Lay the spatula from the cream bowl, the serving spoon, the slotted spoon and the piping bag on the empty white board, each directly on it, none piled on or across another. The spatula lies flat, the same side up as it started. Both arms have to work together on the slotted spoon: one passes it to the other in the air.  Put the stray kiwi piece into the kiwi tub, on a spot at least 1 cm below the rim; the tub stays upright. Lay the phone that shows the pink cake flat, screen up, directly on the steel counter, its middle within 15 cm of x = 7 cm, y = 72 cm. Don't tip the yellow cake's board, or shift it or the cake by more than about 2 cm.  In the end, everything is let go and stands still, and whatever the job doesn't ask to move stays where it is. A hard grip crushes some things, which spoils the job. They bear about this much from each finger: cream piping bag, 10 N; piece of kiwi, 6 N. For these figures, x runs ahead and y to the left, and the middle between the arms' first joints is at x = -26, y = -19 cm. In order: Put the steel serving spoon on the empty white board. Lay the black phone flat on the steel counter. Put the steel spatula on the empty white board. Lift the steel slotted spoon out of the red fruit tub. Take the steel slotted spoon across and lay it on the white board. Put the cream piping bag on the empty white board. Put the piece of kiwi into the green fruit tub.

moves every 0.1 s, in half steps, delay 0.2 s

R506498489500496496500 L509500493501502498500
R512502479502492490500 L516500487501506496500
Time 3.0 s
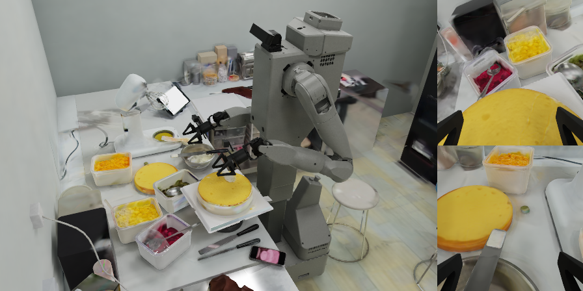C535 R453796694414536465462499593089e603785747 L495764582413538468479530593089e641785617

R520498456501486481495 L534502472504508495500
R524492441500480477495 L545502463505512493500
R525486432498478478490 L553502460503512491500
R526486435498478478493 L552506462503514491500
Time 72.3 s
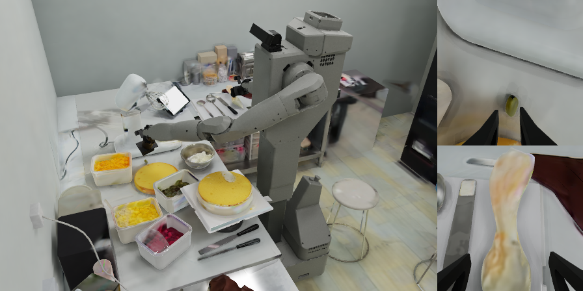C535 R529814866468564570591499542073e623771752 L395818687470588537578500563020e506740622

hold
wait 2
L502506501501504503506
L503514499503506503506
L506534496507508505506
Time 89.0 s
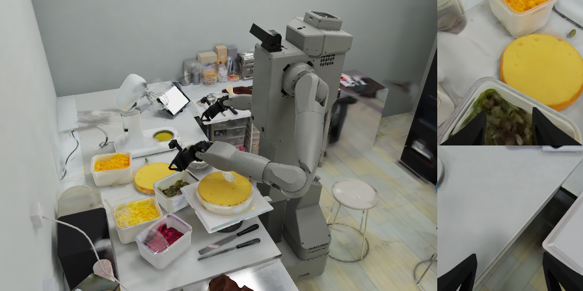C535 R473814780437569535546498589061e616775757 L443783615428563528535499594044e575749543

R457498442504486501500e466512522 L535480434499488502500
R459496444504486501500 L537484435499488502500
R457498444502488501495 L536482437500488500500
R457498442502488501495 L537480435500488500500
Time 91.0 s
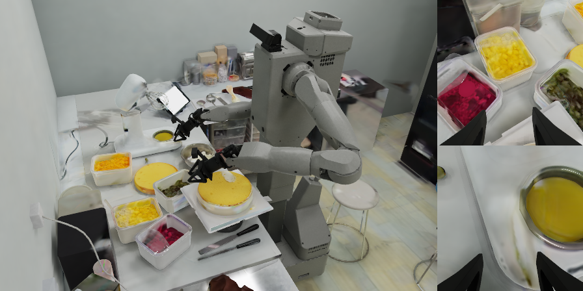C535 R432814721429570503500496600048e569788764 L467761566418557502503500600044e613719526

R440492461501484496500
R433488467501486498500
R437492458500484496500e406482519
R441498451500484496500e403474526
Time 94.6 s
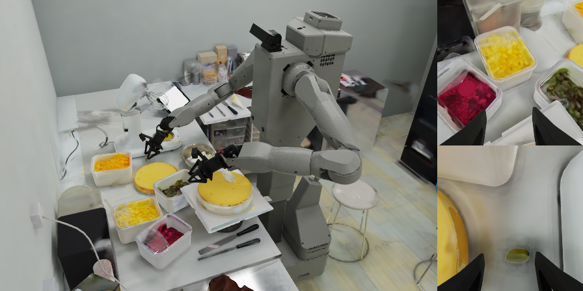C535 R397823689444578474460501592047e509769774 L468762566418557503503500600044e613719526

R494512500
R488504504
R494508500
R499514497
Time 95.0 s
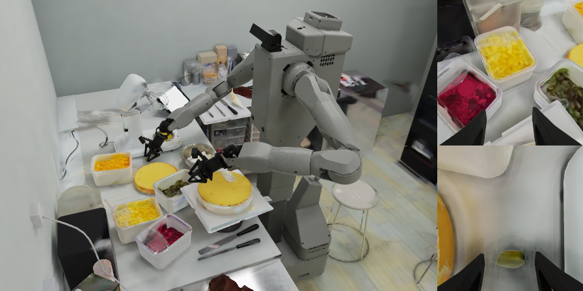C535 R396827690444579473458501591047e506766776 L468762566418557503503500600044e613719526

R501518496e491494501
R502518494e489492500
R500508496
R496498500500500500483
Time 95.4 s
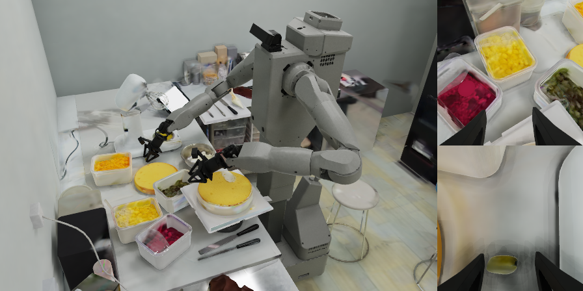C535 R395830690444578474458500591047e505766775 L468762566418557503503500600044e613719526

R496496500500500500483
R500498500500500500493
hold
hold
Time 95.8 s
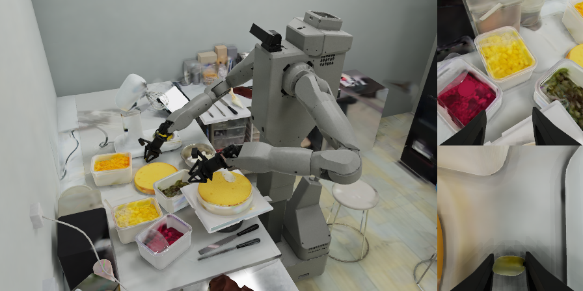C535 R395831690444578474458500591029e504765775 L468762566418557503503500600044e613719526

hold
R500502500498500499494
R500502500500500500494
hold
hold
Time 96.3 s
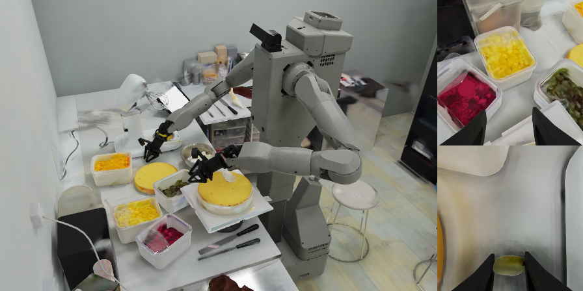C535 R395831690444578474458500591026e504765775 L468762566418557503503500600044e613719526

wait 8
R500500500500500500505
R500500500500500500505
hold
hold
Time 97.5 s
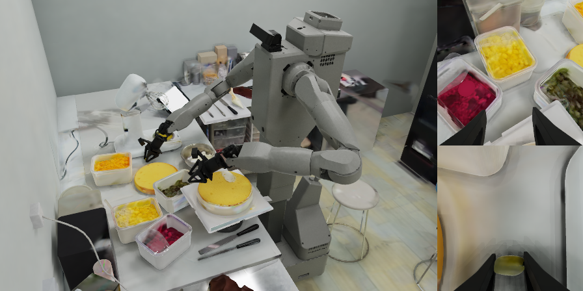C535 R395831690444578474458500591027e504765775 L468762566418557503503500600044e613719526

hold
hold
R501500498500500500494
R500500500500500500494
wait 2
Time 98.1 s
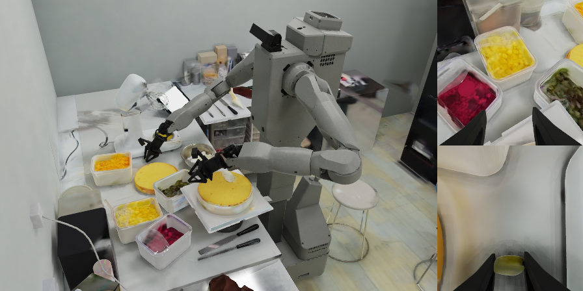C535 R395831690444578474458500591024e504765775 L468762566418557503503500600044e613719526

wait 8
R500500500500500500506
R500500500500500500506
hold
hold
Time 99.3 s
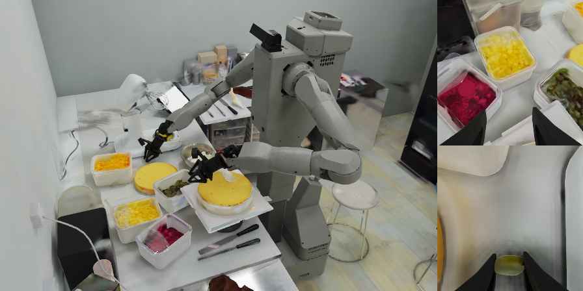C535 R395831690444578474458500591026e504765775 L468762566418557503503500600044e613719526

hold
hold
R500500500500500500494
R501500498500500500494
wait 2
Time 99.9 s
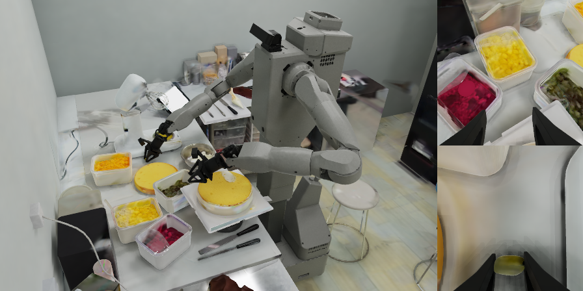C535 R395831690444578474458500591024e504765775 L468762566418557503503500600044e613719526

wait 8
R500490500
R500478500
R505458493497502501500
R506440489497506503500
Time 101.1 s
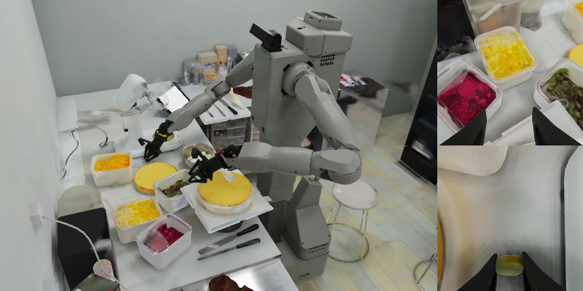C535 R395830690444579474458500591023e504765775 L468762566418557503503500600044e613719526

R508450490499504504500
R512472490499502502500
R511494493e497492509
R509504499e497492509
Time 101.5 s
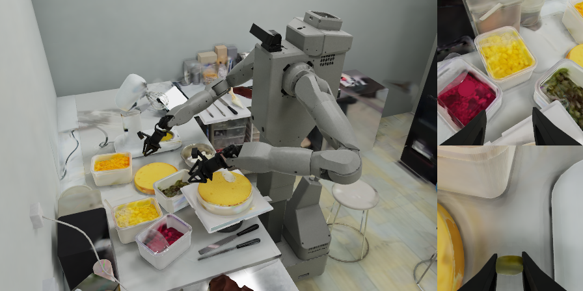C535 R395819688441576475461500592023e505764777 L468762566418557503503500600044e613719526

hold
R492492504
R494494504
R496494500
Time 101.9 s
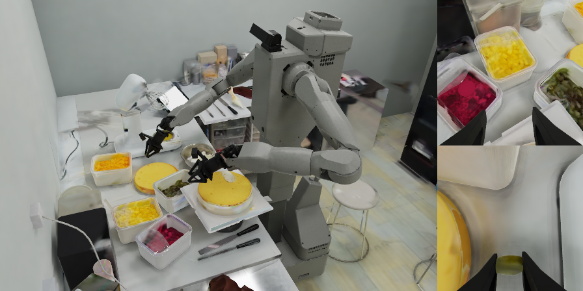C535 R397821687442578475461501592023e505764777 L468762566418557503503500600044e613719526

R498496499
hold
hold
hold
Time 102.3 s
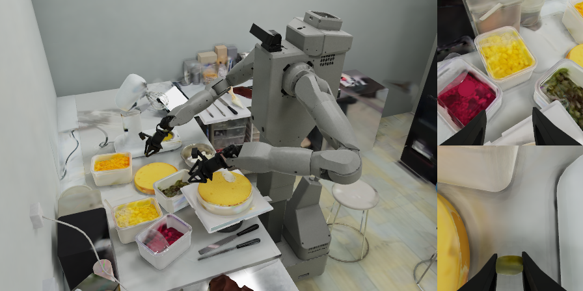C535 R397820688442577475461500592023e504764778 L468762566418557503503500600044e613719526

R505494491500498500500
R510490484499496497500
R524482464500490496500
R533476450500488496500
R538472442500486496500
R541476440500486494500e478486496
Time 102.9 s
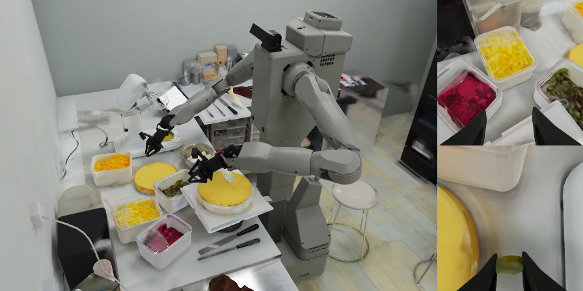C535 R399817685444578473458500591023e504763777 L468762566418557503503500600044e613719526

R544480437500486494500e474482495
R537470441500486496500
R528466446499486497500
R531474443498486495500
